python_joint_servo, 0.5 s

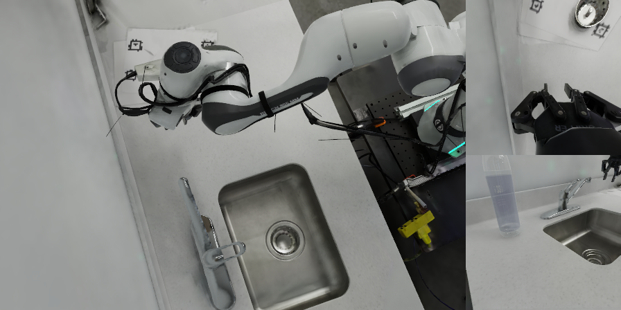R joints -23 41 6 -71 -5 122 -104, 750 -252 119, 16 -6 -98, -99 3 -17, 48. Camera 762 191 1193, -11 -27 -96, -93 38 0
arm.servo_j([-0.399, 0.718, 0.112, -1.234, -0.083, 2.127, -1.822])
arm.gripper.move(0.048)

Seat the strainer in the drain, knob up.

arm.servo_j([-0.521, 0.743, 0.120, -1.197, -0.052, 2.053, -1.982])
arm.gripper.move(0.042)
